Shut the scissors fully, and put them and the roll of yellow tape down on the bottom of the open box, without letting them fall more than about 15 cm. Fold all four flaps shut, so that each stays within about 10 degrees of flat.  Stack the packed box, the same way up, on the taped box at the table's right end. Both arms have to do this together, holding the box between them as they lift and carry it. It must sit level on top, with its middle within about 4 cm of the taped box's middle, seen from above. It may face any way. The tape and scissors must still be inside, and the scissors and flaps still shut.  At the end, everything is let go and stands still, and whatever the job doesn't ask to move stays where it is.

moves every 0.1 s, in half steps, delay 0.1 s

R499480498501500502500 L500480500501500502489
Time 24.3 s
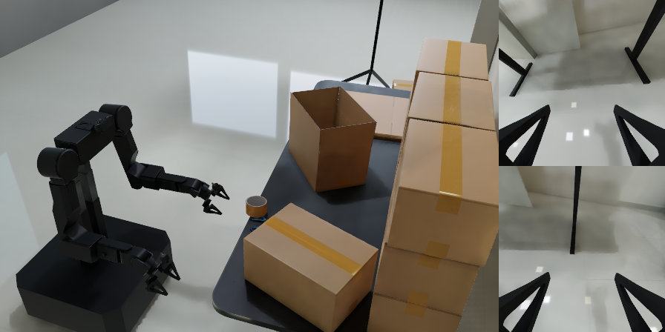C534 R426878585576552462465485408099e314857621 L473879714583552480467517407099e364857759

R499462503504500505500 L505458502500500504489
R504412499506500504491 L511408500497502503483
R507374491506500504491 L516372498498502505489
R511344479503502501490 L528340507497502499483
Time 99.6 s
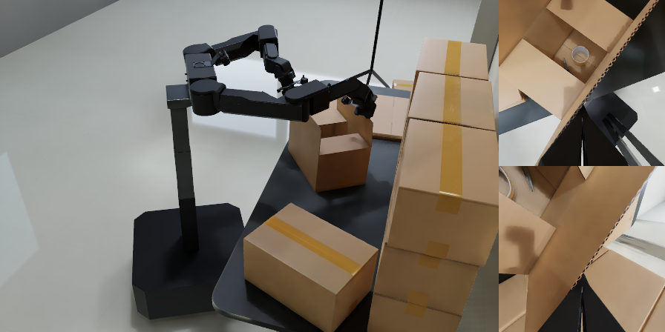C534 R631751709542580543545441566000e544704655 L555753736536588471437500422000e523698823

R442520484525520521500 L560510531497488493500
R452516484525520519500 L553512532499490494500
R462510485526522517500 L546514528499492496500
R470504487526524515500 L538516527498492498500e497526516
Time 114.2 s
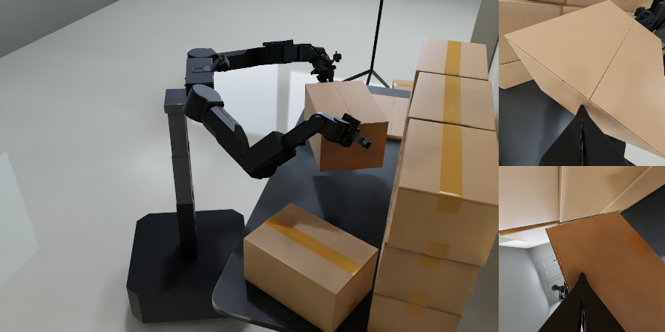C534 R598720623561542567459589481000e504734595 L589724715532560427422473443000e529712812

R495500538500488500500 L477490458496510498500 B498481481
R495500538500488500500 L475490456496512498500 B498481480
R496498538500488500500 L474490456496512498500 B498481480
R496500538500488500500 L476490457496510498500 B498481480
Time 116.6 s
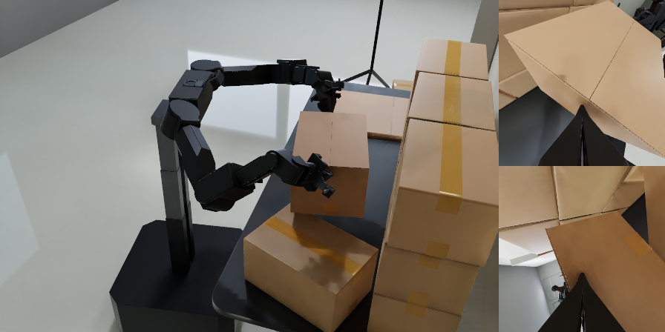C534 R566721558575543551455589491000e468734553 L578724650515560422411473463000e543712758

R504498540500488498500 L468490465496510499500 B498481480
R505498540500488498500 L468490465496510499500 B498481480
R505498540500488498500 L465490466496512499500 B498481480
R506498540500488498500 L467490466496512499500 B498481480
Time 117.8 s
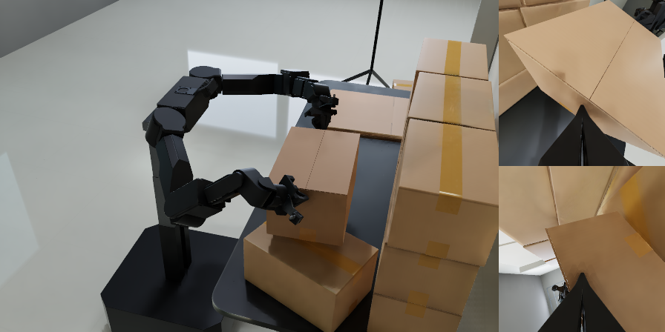C534 R544720528580542542455589497000e446734535 L567724618505560420407473474000e545712730

R509498539499488498500 L464490469496510499500 B497481481
R510500539499488498500 L464490469496510499500 B497481481
R510498539499488498500 L463490470496510499500 B497481481
R510500539499488498500 L463490470496510499500 B497481480
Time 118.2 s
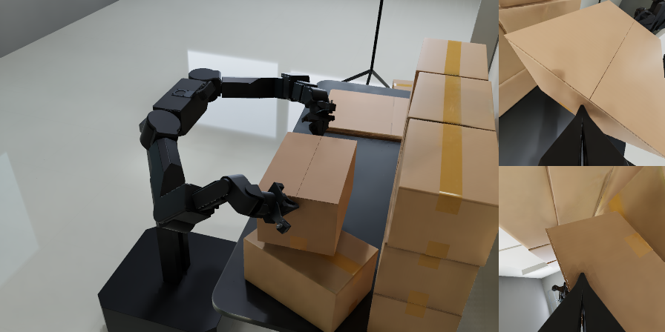C534 R536720519582542538455589498000e439734530 L563724607502560420406473477000e545712720

R511500539499488498500 L463490470496510499500 B497486486
R511500538499488498500 L462490471496512499500 B498491491
R512500538499488498500 L460492472497512499500
R512500540500488500500 L463492473497510499500
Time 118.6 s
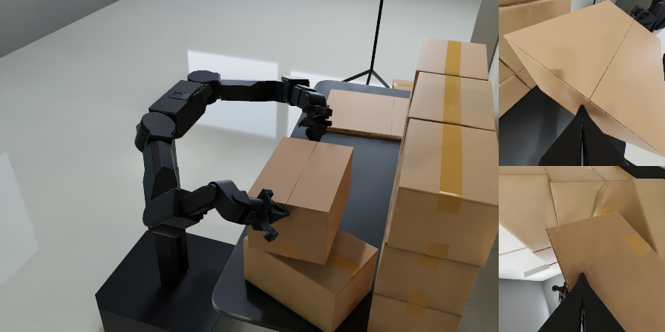C534 R529720511583542535455589500000e432734526 L559724599499560420406473481000e545712712

R513500540498488501500 L464490473496510500500
R513500540497486499500 L464490473496510500500
R513500540497486499500 L464492473496510500500
R513500540500488500500 L464490473496510500500
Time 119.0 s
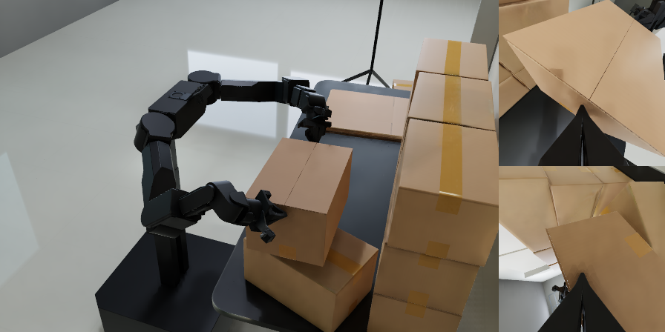C534 R528720510584542535455589500000e431734525 L558724598498560420405473482000e545712711

R513500540500488500500 L464490473496510500500
R513500540497486499500 L464490473496510500500
R513498540497486499500 L464490473496510500500
R513500540500488500500 L464492473496510500500
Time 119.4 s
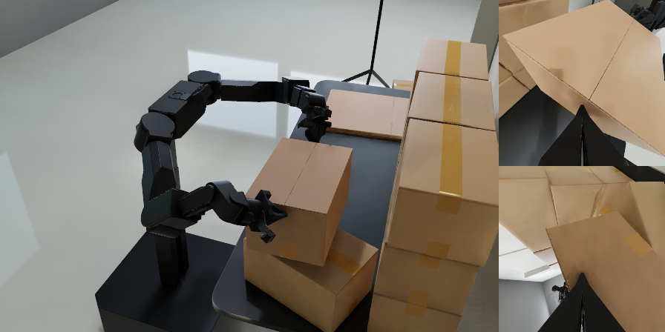C534 R528720510584542535455589500000e431734525 L558724598498560420405473482000e545712711

R513500540500488500500 L464490473496510500500
R513498540499486498500 L464492473496510500500
R513498540497486499500 L464492473496510500500
R513500540499488498500 L464490473496510500500
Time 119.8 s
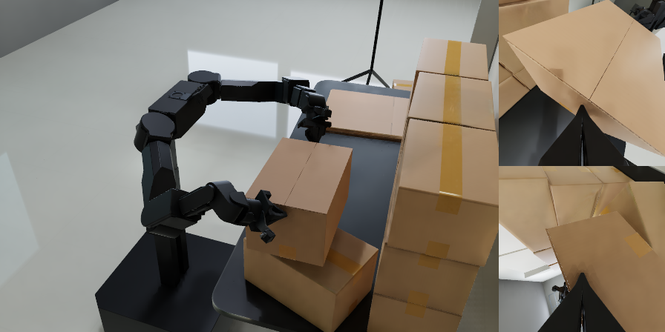C534 R528720510584542535455589500000e431734525 L558724598498560420405473482000e545712711

R513500540500488500500 L464492473496510500500
R523500528500488500500 L474492459496510500500
R535500513497488499500 L483492442496510500500
R551502494500490500500 L498494422498510501500
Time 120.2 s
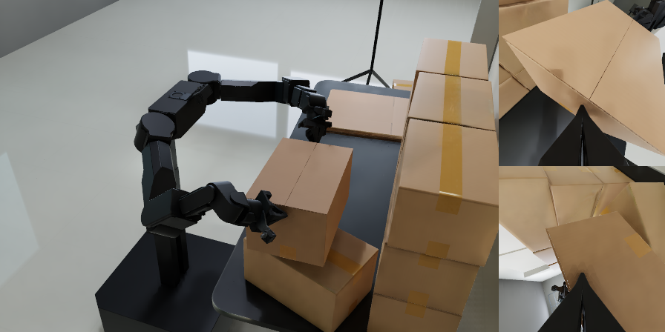C534 R529720509584543535455589499000e432733525 L559724597498560420405473483000e545712709

R562504488502490499500 L508494412498510501500
R563506491504490500500 L511494415497506499500
R558516500504490500500 L505506421497506499500
R557522504504490500500e548470510 L500514425498508501500
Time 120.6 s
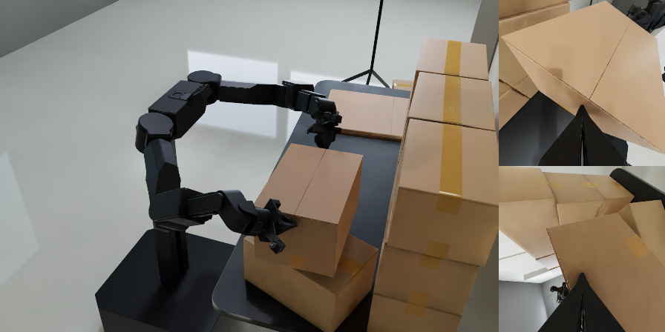C534 R535721499584543533455590498000e438727526 L566723586496559420405473485000e545711698

R546534519505488502500e533484507 L487528441498508501500
R533536532503488503500 L471532455498508501500
R531524542502488499500 L460528468499510503500
R529526545502488499500 L461534470501510502500e498530477
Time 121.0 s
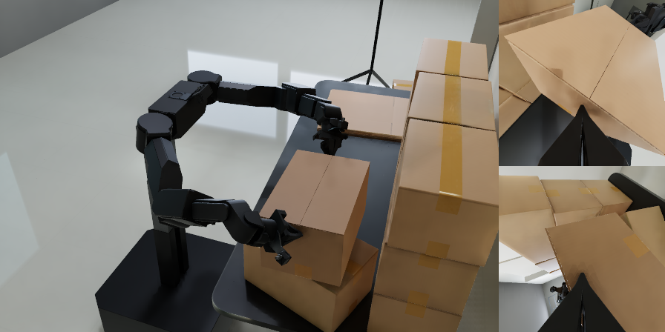C534 R538725494584542533455589500000e441724526 L570726582497559419405474484000e544711692

R528532547500486500500 L461536470501510502500
R526528546500486500500 L458532469498510505500
R525516544501488497500 L458518469495510504500
R525512544501488497500 L458514469494510502500
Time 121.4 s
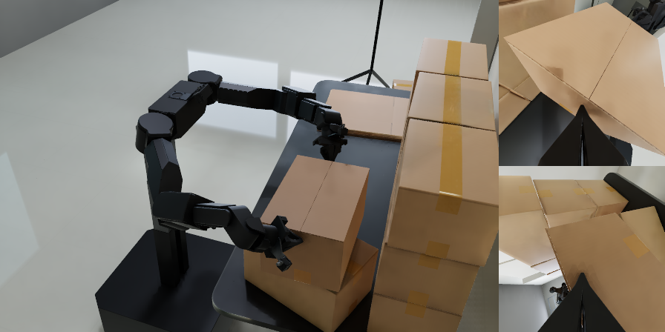C534 R539730494584544533454589501000e441726526 L570732582497560420405474484000e544715692

R524514547499486498500 L459518470496510501500
R525516548499486498500 L457522471498510501500
R525516548501486497500 L457520471498510501500
R522514547501484497500 L455518472497510503500
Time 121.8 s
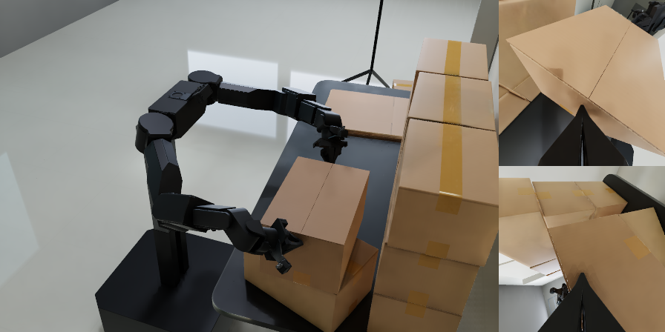C534 R539732494584543532455589501000e441728526 L570733581498560420405474483000e544716692

R522512547502484499500 L455516472499512503500
R522510547502486499500 L453514473499512503500
R523510545502486499500 L455512472498512501500
R523510545500486500500 L455510470496510501500
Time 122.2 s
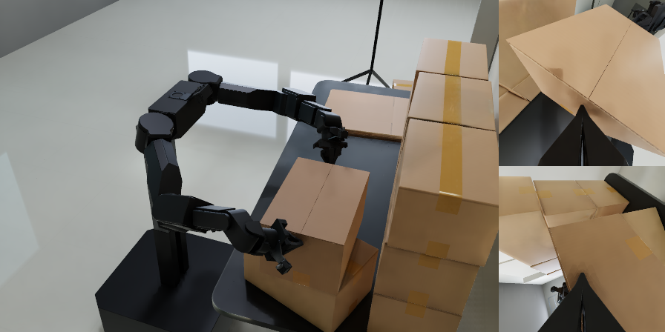C534 R539732494585542533455589500000e441728526 L570734581497560420405474483000e544716692

R523510545501486502500 L455510470496510501500
R521510545501486502500 L453512473498512501500
R523510545501486502500 L452510473498512501500
R523510545500488500500 L453510473498512501500
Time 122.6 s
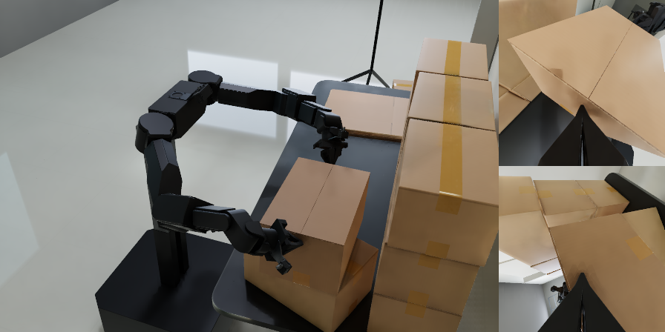C534 R539732494585542533455589500000e441728526 L571734581498559420405474483000e544717692

R523510545501488502500 L451510471498512501500
R520510542501488502500 L457510476499512503500
R518510538500488500500 L462510478499510503500
R512508527501492502500 L473510485501506502500
R505508519501494504500 L482510492501504502500
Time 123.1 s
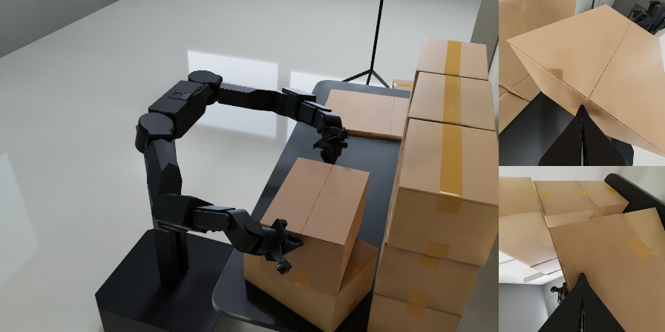C534 R539732494585542533455589500000e441728526 L571734581498560420405474483000e544717692

R498506507499496503500 L488510502501504504500
R492508495 L496508512501502504500
R473502478 L503494535
R456494463 L504484550
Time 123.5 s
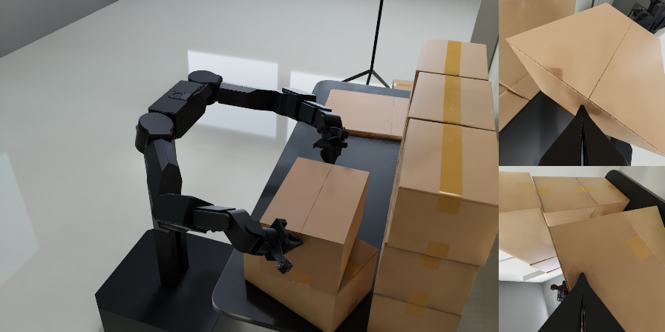C534 R538732495583542536455589499000e440728526 L570734582496560420405473484000e544717693

R461494465500506504500 L510488545
R453492460500508504500 L515486541
R454492468 L504484535
R458490469 L504478535
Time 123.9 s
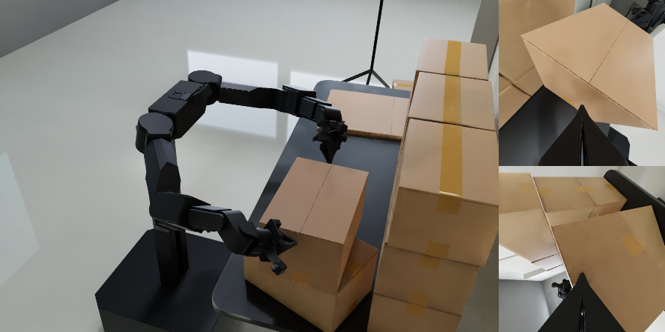C534 R534730492583542537455589499000e438726525 L570732589495560420405472485000e545716700

R461492470e469476492 L511480534
R466496472e472478493 L510484528e502506523
R466500472498506505500 L507490523e501508519
R472504476500506504500 L506496515
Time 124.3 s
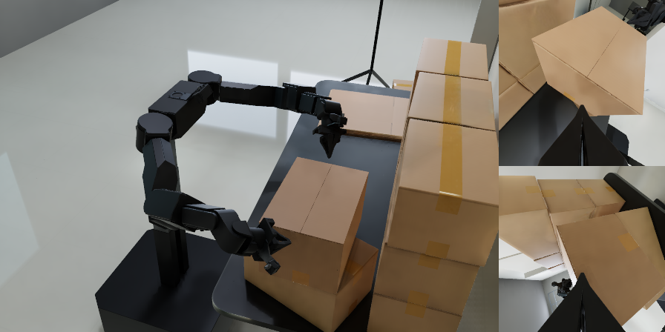C534 R530727490583542536455589499000e435723525 L570727594495560420405472486000e545716704

R473502480 L507506519
R473500480 L510504520
R470498477 L508502522
R473500478 L508500521
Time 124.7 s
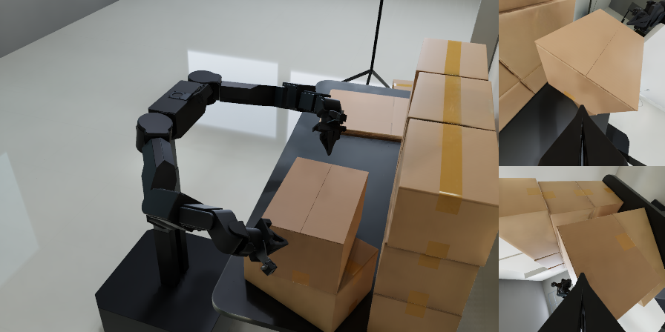C534 R528727489583543536455589499000e434722524 L570726596495560420405473486000e545716705

R475502479 L507502514
R480506482 L506504511
R483506483 L505504509
R484506485 L505504509
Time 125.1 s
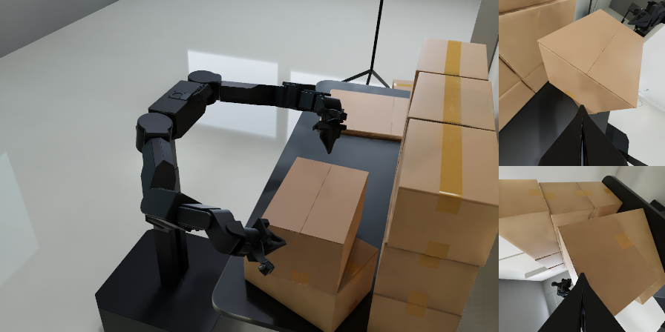C534 R526726488583543536454589499000e433721524 L570726597495560420405473485000e545716707

R484506487 L507504508
R484504487 L507504508
R487504488 L507506506
R492502495 L504504505
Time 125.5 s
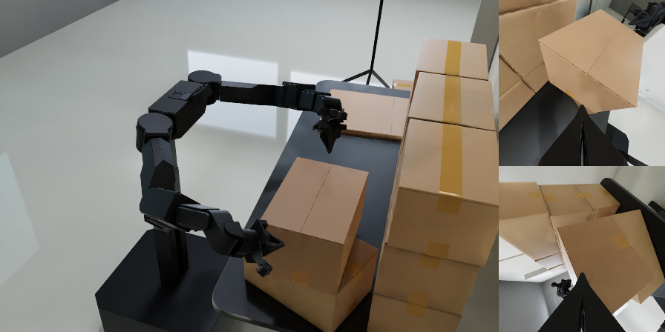C534 R525727487583544535454589500000e433721524 L571726598495560420405472485000e545716707

R497502497 L503504501
hold
hold
hold
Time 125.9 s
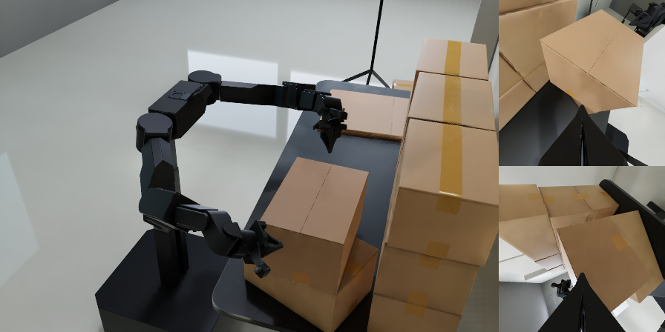C534 R524727486583544534453588500000e432721524 L571726598495560420405472485000e545716707

hold
hold
hold
hold
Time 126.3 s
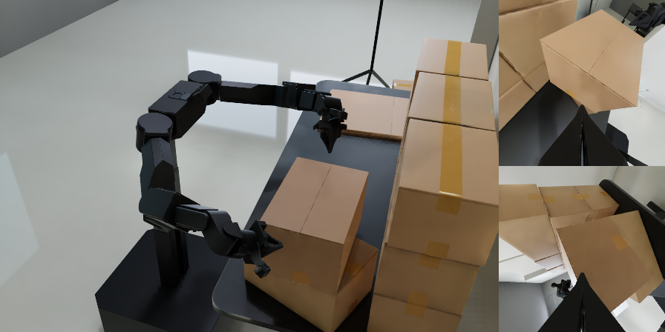C534 R524727486583544534453588500000e432721524 L571726598495560420405472485000e545716707

hold
hold
hold
hold
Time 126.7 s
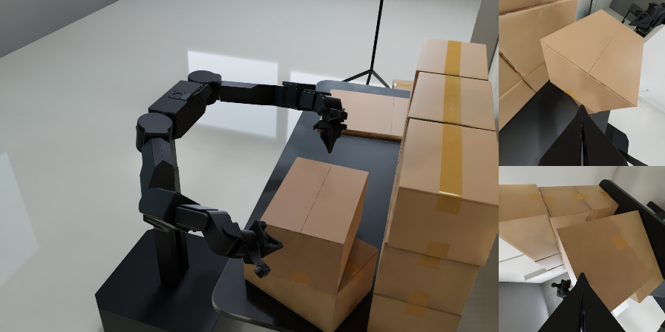C534 R524727486583544534453588500000e432721524 L571726598495560420405472485000e545716707

hold
hold
hold
hold
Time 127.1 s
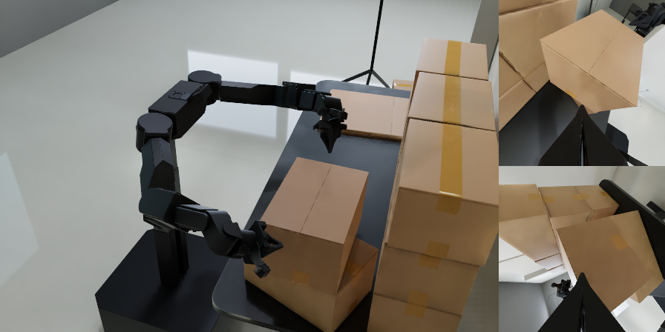C534 R524727486583544534453588500000e432721524 L571726598495560420405472485000e545716707

done
